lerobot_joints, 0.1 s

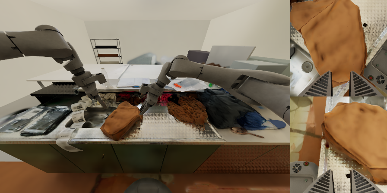R joints 34 -40 -79 -107 42 -59 55, 499 51 247, -1 48 -88, 100 4 0, 29. L joints -79 71 119 -112 -48 73 -58, 504 308 305, 13 -18 -98, -79 -61 1, 30. Base. Camera 63 24 661, 84 0 -54, -1 -100 0
{"right_j1.pos": 34.4, "right_j2.pos": -39.6, "right_j3.pos": -78.7, "right_j4.pos": -107.0, "right_j5.pos": 41.6, "right_j6.pos": -58.7, "right_j7.pos": 54.6, "right_grip.pos": 24, "left_j1.pos": -79.0, "left_j2.pos": 71.0, "left_j3.pos": 119.0, "left_j4.pos": -111.7, "left_j5.pos": -48.4, "left_j6.pos": 73.0, "left_j7.pos": -58.0, "left_grip.pos": 25, "forward.pos": 0.0, "left.pos": 0.0, "turn_left.pos": 0.0}

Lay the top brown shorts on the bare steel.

{"right_j1.pos": 34.4, "right_j2.pos": -39.7, "right_j3.pos": -78.7, "right_j4.pos": -107.0, "right_j5.pos": 41.6, "right_j6.pos": -58.7, "right_j7.pos": 54.6, "right_grip.pos": 24, "left_j1.pos": -79.0, "left_j2.pos": 71.0, "left_j3.pos": 119.0, "left_j4.pos": -111.7, "left_j5.pos": -48.4, "left_j6.pos": 73.0, "left_j7.pos": -58.0, "left_grip.pos": 24, "forward.pos": 9.6, "left.pos": -2.9, "turn_left.pos": 0.0}
